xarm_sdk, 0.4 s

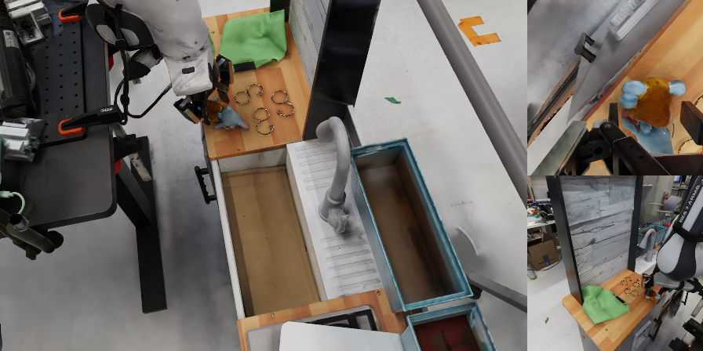R 521 -23 188, 13 1 -99, 72 69 10, 62. Camera 543 -573 941, 6 45 -89, 99 -16 -1
arm.set_servo_cartesian([520.7, -22.7, 187.8, 174.2, 4.9, 133.3])
arm.set_gripper_position(593)

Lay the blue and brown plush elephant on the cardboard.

arm.set_servo_cartesian([522.4, -24.2, 184.9, 174.1, 5.1, 134.4])
arm.set_gripper_position(29)
